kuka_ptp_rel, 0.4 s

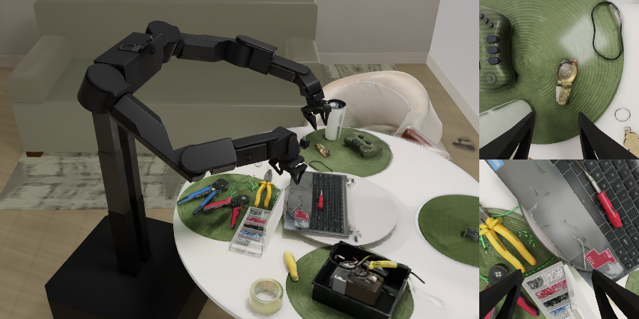R joints -60 5 55 -53 -48 26 84, 563 -4 150, 10 14 -98, 89 -45 2, 74. L joints 63 -46 -72 46 53 -38 -46, 577 423 118, 34 -8 -94, -66 -73 -18, 46. Camera 909 -1469 1244, -28 78 -56, 94 34 0

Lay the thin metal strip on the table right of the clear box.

R: PTP_REL {A1 -2.88, A2 -3.14, A3 6.32, A4 10.70, A5 0.13, A6 8.00, A7 -4.87}
R: GRIP(75.4)
L: GRIP(47.9)
